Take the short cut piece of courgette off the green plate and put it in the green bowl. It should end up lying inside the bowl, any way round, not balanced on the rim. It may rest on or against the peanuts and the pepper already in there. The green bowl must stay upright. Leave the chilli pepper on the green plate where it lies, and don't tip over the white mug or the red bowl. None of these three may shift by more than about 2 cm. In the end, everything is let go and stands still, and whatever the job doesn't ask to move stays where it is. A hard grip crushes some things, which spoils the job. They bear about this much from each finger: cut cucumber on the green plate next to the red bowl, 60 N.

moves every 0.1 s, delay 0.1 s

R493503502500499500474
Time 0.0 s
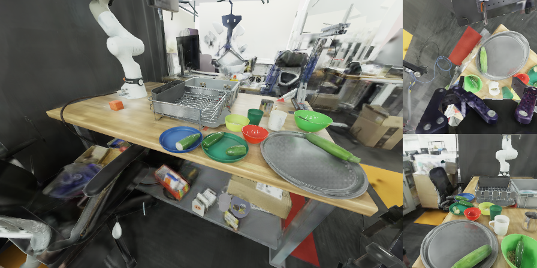C533 R645482326503599511403505477088e657419197

R486507504499497500474
R470515509498493500478
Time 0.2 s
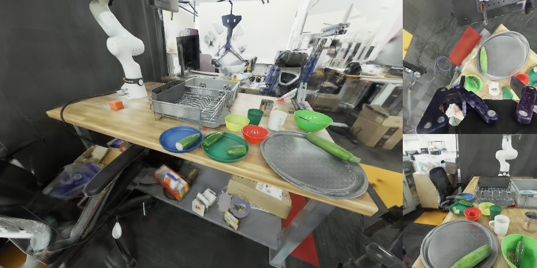C533 R644483325503599511403505476074e657419198

R455522515498489501488
R437531521496483502500
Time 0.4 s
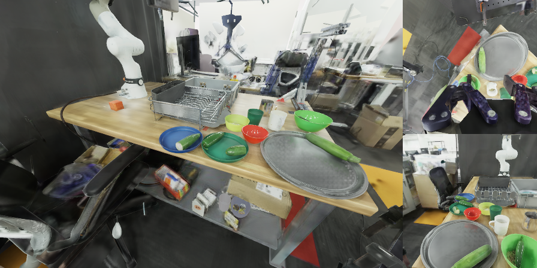C533 R641484326503599511404505473063e658418199

R426537524494478502500
R421542526492472502500
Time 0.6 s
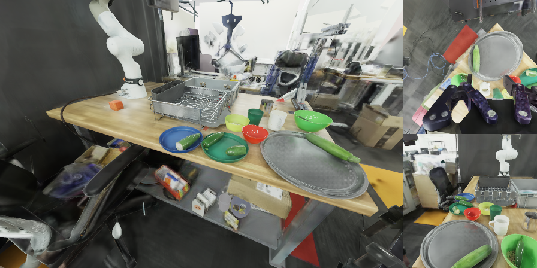C533 R629490329500600509407504462062e659415206

R419544528491469502500
R419544530490466502500
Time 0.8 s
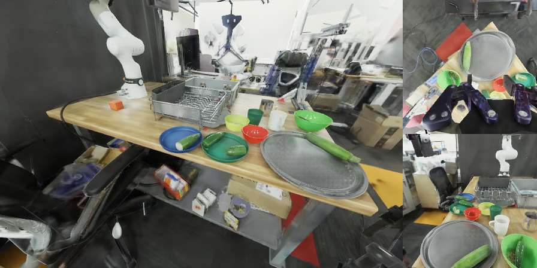C533 R617497331498600505414501449062e658411214

R419543533490464502500
R420543534490462502500
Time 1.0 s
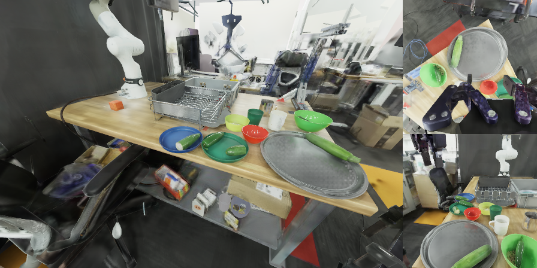C533 R608501333497600502422499438062e656408222

R420545535489461502500
R420547535489461502500
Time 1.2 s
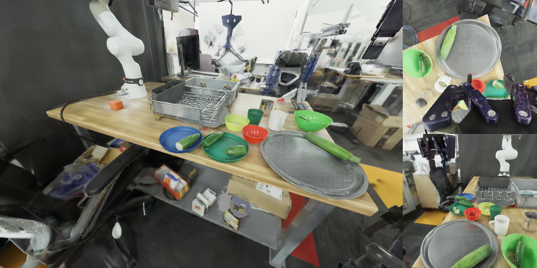C533 R594509336497600495439494421062e648405237

R420549536489461503500
R420551536490461503500
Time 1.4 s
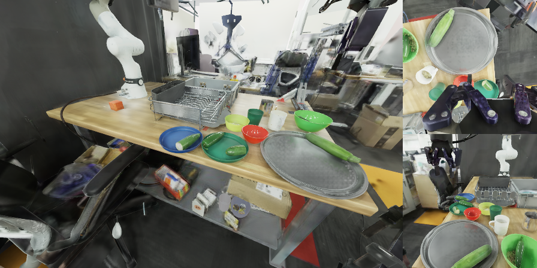C533 R586515338497599490452490413062e642405245

R420553535490462503500
R421556533491464502500
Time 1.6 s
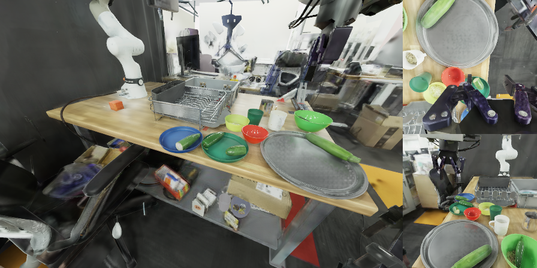C533 R572524342498599484474484405062e630408259

R420558530491466502500
R423562525491469502500
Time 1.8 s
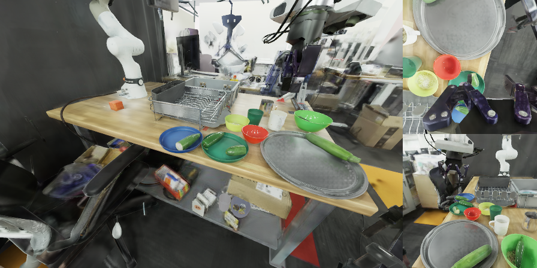C533 R561532346501598481491481402062e620413268

R426565522491471502500
R435566517492478501500
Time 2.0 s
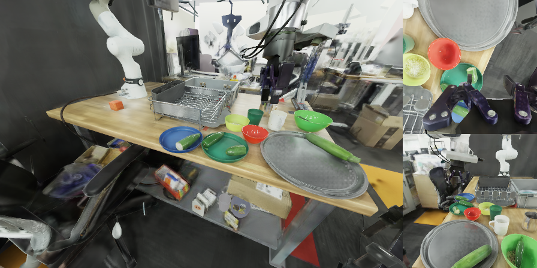C533 R553539347503598479503479402062e613418274

R443566514493483501500
R457559509495490501500
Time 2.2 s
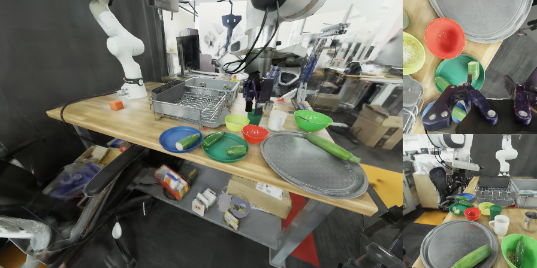C533 R543552349506597476516475404062e604427283

R469552505496495501500
R480537504498498502500
